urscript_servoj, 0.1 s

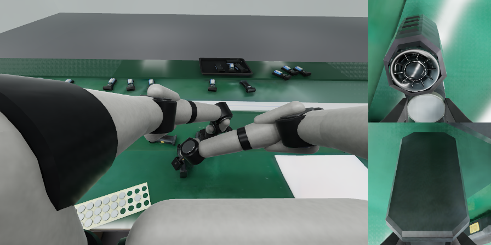R joints -51 6 -99 -81 -38 56 -69, 439 -18 73, 23 -36 -91, 84 54 0, 28. L joints -55 -11 -83 -50 44 62 -18, 470 -66 93, 1 0 -100, -93 -37 -1, 25. Torso joints 678. Base. Camera 67 62 687, 69 -1 -72, -1 -100 1
servoj([-0.8965, 0.1060, -1.7239, -1.4182, -0.6626, 0.9794, -1.2050]) # right
rq_move(175) # right
servoj([-0.9628, -0.1937, -1.4569, -0.8689, 0.7658, 1.0756, -0.3173]) # left
rq_move(183) # left
set_torso([0.678])
set_base([0.000, 0.000, 0.0000])

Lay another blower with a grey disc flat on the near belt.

servoj([-0.9012, 0.1112, -1.7293, -1.4288, -0.6643, 0.9856, -1.2037]) # right
rq_move(255) # right
servoj([-0.9586, -0.1990, -1.4573, -0.8610, 0.7608, 1.0739, -0.3195]) # left
rq_move(196) # left
set_base([0.000, 0.000, -0.0001])
